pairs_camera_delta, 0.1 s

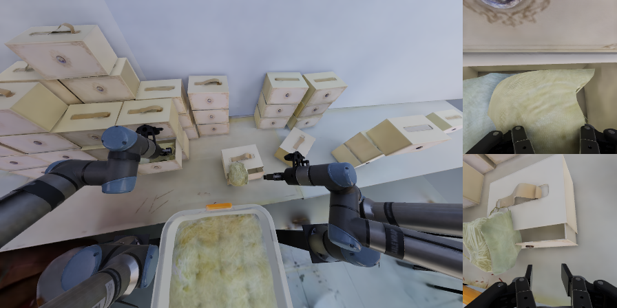R 187 117 653, -53 18 83, 85 8 52, 42. L -353 6 673, -10 17 98, 99 -12 12, 51. Camera 785, 4 -49 -87

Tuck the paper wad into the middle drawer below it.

R: position x=+0 y=+0 z=+0 grip=+1 | L: position x=+0 y=+3 z=+4 rotation rx=+0.0 ry=+0.0 rz=+0.0 grip=-40
